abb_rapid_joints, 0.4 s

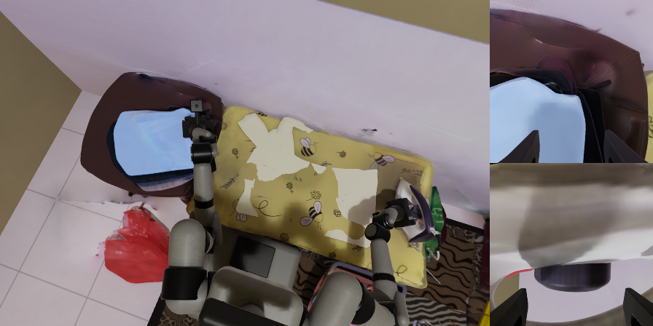R joints 4 52 -14 -93 -111 11 -63, 454 -521 77, 38 -80 -46, 89 45 -6, 56. L joints 8 -1 17 -133 -13 73 -2, 489 379 230, 67 42 -61, 42 -89 -16, 38. Camera 119 58 1181, 27 9 -96, 33 -94 0
T_ROB_R: MoveAbsJ [3.9,51.6,-14.4,-92.8,-110.7,11.5,-62.6], vmax, fine, tool0;
T_ROB_R: g_MoveTo 55.9;
T_ROB_L: MoveAbsJ [8.3,-0.6,17.1,-133.3,-13.2,73.2,-2.0], vmax, fine, tool0;
T_ROB_L: g_MoveTo 37.7;

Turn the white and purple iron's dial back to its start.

T_ROB_R: MoveAbsJ [5.8,56.6,-14.4,-93.2,-109.2,10.3,-53.4], vmax, fine, tool0;
T_ROB_R: g_MoveTo 55.2;
T_ROB_L: g_MoveTo 38.7;
